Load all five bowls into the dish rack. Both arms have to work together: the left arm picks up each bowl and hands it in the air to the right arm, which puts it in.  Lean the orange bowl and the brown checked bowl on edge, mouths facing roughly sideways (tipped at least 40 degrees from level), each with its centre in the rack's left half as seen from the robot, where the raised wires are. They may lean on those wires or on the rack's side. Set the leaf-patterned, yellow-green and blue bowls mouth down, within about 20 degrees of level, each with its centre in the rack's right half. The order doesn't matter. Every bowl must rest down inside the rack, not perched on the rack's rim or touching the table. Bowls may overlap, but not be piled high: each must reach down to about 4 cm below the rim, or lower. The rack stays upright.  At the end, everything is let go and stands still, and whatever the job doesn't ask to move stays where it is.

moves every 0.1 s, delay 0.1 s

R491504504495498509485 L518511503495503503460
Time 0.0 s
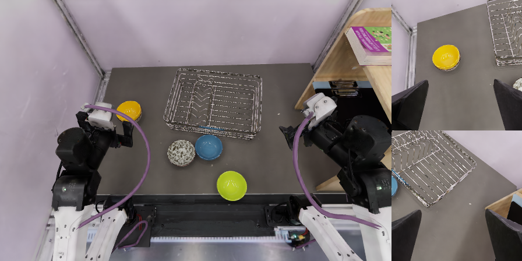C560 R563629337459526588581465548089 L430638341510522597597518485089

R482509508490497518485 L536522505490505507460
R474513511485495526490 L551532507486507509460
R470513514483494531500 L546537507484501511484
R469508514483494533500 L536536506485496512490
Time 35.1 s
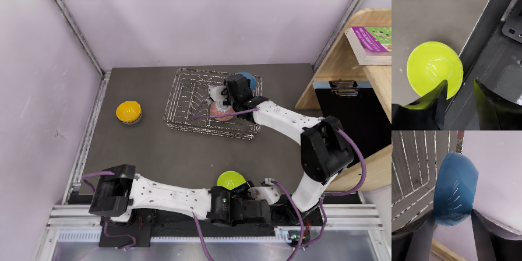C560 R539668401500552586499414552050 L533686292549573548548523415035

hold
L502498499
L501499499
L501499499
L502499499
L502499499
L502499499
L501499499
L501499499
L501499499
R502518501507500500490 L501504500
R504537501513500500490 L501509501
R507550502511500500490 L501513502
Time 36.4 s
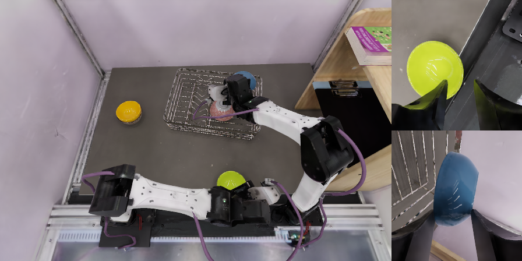C560 R539669401499549587500413549050 L533686292549573548548523415035

R508553503507500499490 L500518503
R505534507506500501490 L499522503
R506518508507501503490 L500523503
R507513506505501503490 L500528503
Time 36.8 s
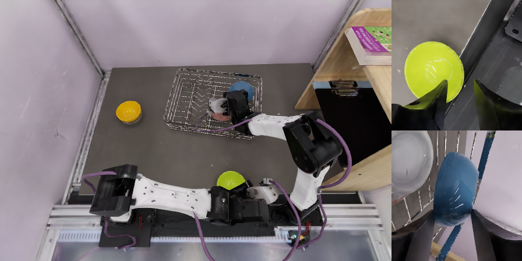C560 R540684401500545589497411545050 L533689293549572548548523416035

R507518503503500502490 L499531504
R508524501 L499527503
R508529499 L500521501
R507529499 L503511499
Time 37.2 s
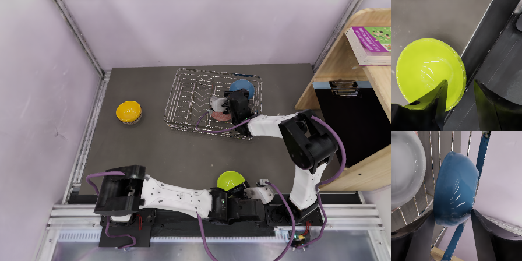C560 R541686404500540591500409540050 L531697294548573549548524416035

R506528498 L503507498
R505522497 L501507498498501499465
R505521496 L499508498498501500465
R505522494496499499490 L499508499498501501479
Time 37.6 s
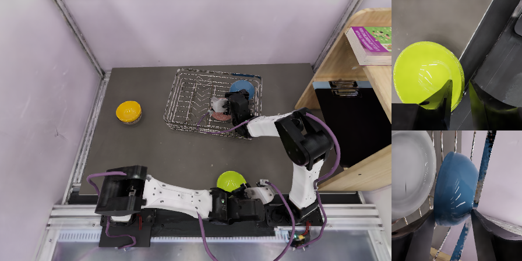C560 R542688405500538592501408538050 L533697294550572548549523416013

R505522493495499499490 L498508499499501501495
R505522493495499498490 L499506499499501500495
R504522493495499498490 L499506499499501500495
R504520494495499498521 L496489502499500499495
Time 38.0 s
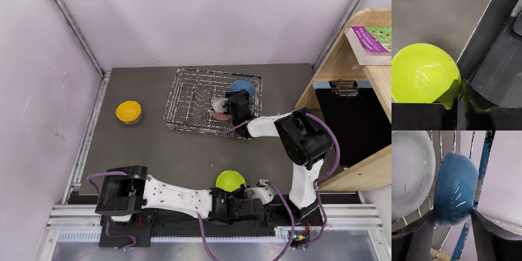C560 R542688405500537593501407537050 L533697294551572548548522415005

R504517496494499498521 L494472504498499497495
R504514493494499497520 L486460516495496488495
R503518487490499496500 L480449527493494478495
R501508475492499497500 L477441535492492468495
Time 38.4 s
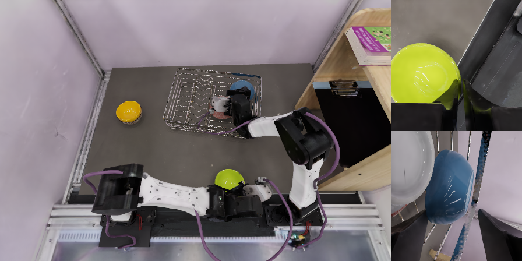C560 R543689405499537593502407537069 L530695297551572547550519415005

R499492467495499499500 L483439536492491463495
R498476470494500510500 L491441532492492460495
R500500500500500500500 L500500500500500500495
R500500500500500500500 L500500500500500500495
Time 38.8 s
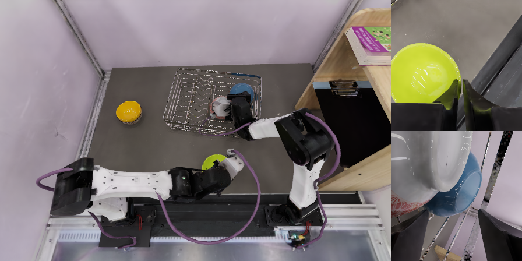C560 R544692401500543590500410543070 L520683309563560549562499422005

R497499511504500499500 L504505493501502505495
R497498506 L496494501
R498500506 L500481504501499495495
R498501506 L501482502501499495495
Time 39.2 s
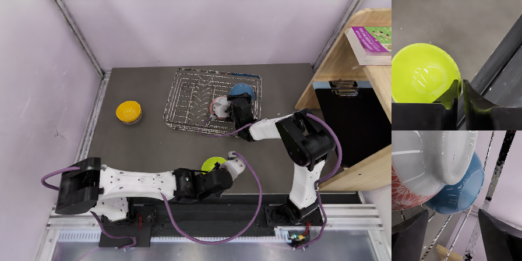C560 R544693401499542591500409542070 L520688308560564547561502421005

R498502505 L502484501501500495495
R499504503 L502485501501500496495
R500506501 L502486501501500496495
R500506501 L501491501
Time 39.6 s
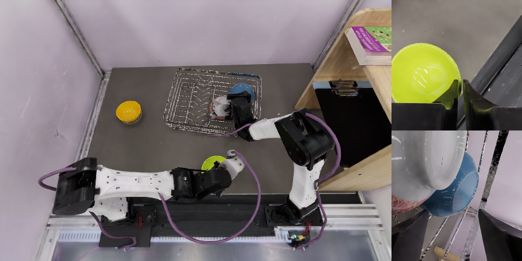C560 R543692402498540592500408540070 L520686308562563548561501421005

R500506501 L501495501
R500506501 L501498501
R501506500
R502507498
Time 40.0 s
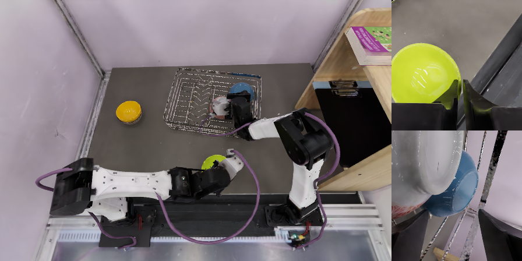C560 R543691403499539592501408539070 L520684308562561548561500421005

R502507497
R502507497
R502507497
R501507497
R501507497
R501507497
R501507498
R501507498
R501506498
R501506498
R501500496494500499500 L496488510498497491495
R500494495490500500500 L490477520496495482495
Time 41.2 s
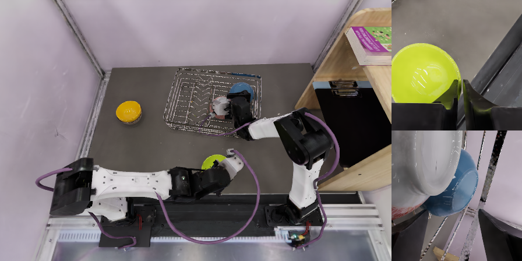C560 R543691403499540592500408540070 L520684308562561548561500421005

R499475489485500504500 L485466527494493473495
R497451484483501510500 L484463527493494468495
R493442480484502521500 L488463523492496466495
R489435481488504531500 L492466521491497466495
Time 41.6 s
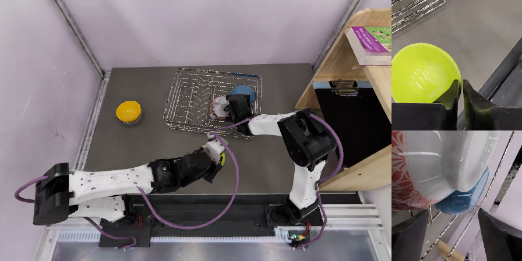C560 R544695399502558582498418558070 L514674319570548554567484427005

R486433485493506538500 L493466520490498465495
R485438486493507541500 L493464519490498464495
R484440486493507542500 L493461519491499463495
R481436487494507543500 L493459518492499463495
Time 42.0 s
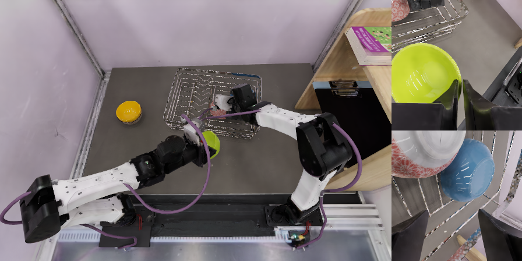C560 R543690393492572569520433571070 L508664330576530558565459436005

R479432488495507544505 L493458518492499463495
R477428488496507544505 L492456518492499462495
R477427488497507544500 L491455518493500462495
R476427487497507544500 L490455518493500461495
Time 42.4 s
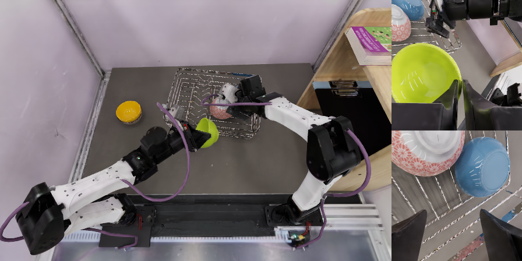C560 R542687388477578558546456577074 L503653340576509564554436445005

R475427487497507545500 L492461515494500465495
R475426487498507545500 L494468513494501469495
R474424488498506544500 L496477506495502476495
R474423487499506544500 L497482503497503481495
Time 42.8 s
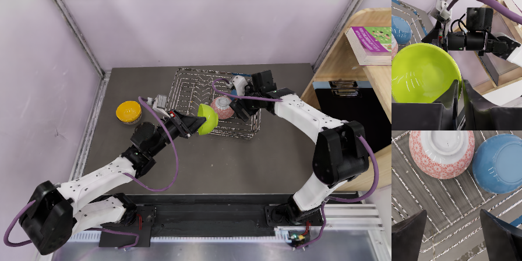C560 R539683382459576550565486575074 L499642348572490569535420452005

R474425485498505544500 L499490498498504487495
R475428482498505543500 L502497495499504491495
R475431481498505543500 L503502494498504495495
R475431482499505543500 L503505494498504497496
